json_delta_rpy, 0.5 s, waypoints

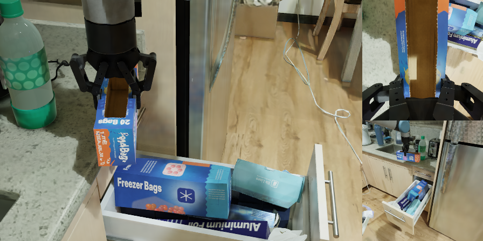R 666 1 118, 0 2 -100, -88 -47 -2, 48. Camera 327 478 511, 34 -73 -60, -91 -42 0

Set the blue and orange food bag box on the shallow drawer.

{"arm": {"position": {"x": 88.3, "y": 54.9, "z": -47.7}, "rotation": {"roll": -1.4, "pitch": 0.3, "yaw": -16.3}, "grip": 0.09}}
